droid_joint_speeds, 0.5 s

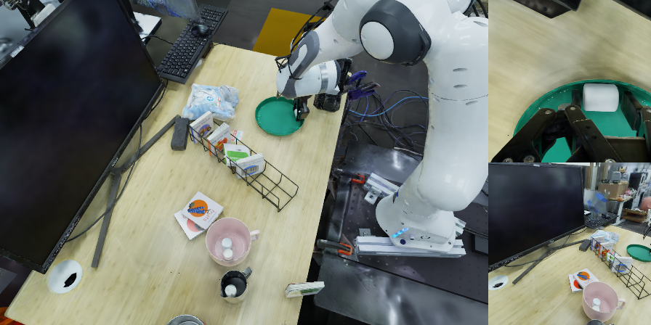R joints -20 27 -16 -135 26 160 -87, 382 -320 21, 0 0 -100, -44 90 0, 47. Camera 319 494 972, 17 -49 -85, -95 -32 0

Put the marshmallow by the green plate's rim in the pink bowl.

[0.00, 0.00, 0.00, 0.00, 0.00, -0.01, 0.00, 0.49]
